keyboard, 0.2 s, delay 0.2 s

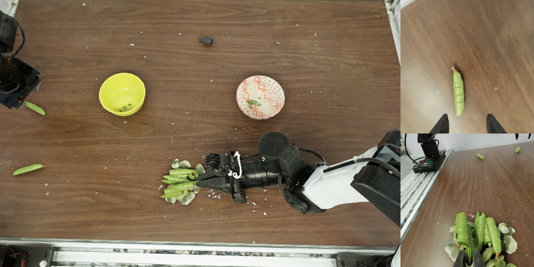R -1 673 146, -95 32 -6, -2 12 99, 6. L -424 665 356, -15 98 14, 51 -5 86, 35. Camera 726, -1 93 36, 100 1 0

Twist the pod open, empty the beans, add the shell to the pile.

R> x3 L> r1
